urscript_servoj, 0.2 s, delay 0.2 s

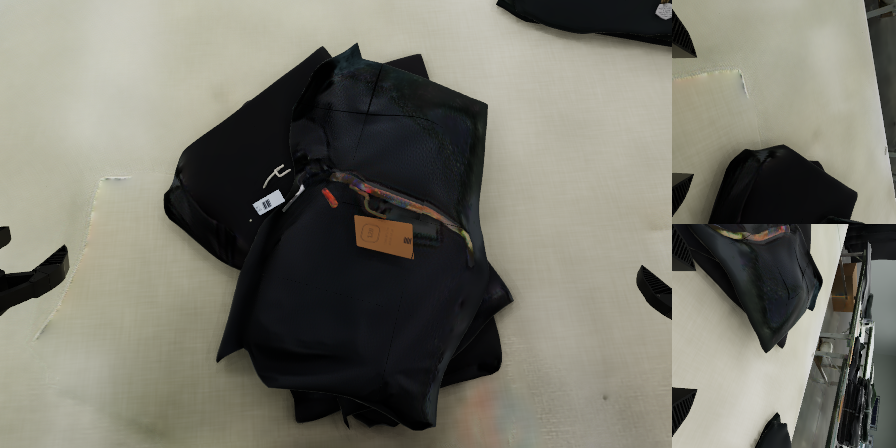R joints 10 -16 -53 -138 -3 51 80, 372 -416 197, 83 45 -32, 50 -86 7, 85. L joints -8 49 29 -125 15 80 -56, 478 440 189, 72 -30 -62, -40 -92 -2, 85. Camera 207 50 836, 36 -4 -93, -11 -99 0
servoj([0.1727, -0.2853, -0.9311, -2.4091, -0.0558, 0.8839, 1.3967]) # right
rq_move(26) # right
servoj([-0.1392, 0.8597, 0.5087, -2.1769, 0.2534, 1.4042, -0.9758]) # left
rq_move(26) # left

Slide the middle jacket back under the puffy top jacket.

servoj([0.2281, -0.4084, -0.8598, -2.3650, -0.0651, 0.7750, 1.4075]) # right
rq_move(84) # right
servoj([-0.1935, 0.9390, 0.3906, -2.1431, 0.2683, 1.4044, -0.9862]) # left
rq_move(84) # left
